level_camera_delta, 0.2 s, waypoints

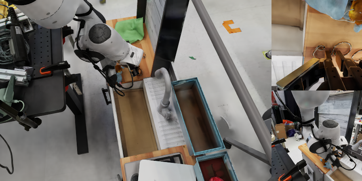R 7 783 515, 35 91 22, -36 -9 93, 17. Camera 959, 0 89 45, 100 0 0

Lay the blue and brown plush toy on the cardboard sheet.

R494457498500500501540
